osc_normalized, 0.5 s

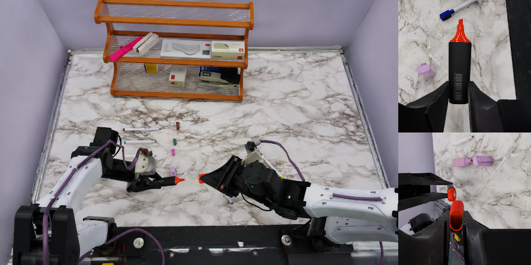R 152 12 145, 59 70 -40, -2 -49 -87, 15. L 160 158 102, -2 -90 -44, -100 2 2, 25. Camera -159 46 962, 49 -1 -87, -2 -100 0

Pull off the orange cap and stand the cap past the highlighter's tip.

[0.043, 0.244, -0.163, -0.544, -0.090, 0.172, 1.00, 0.031, 0.259, -0.092, 0.168, -0.005, 0.026, 1.00]
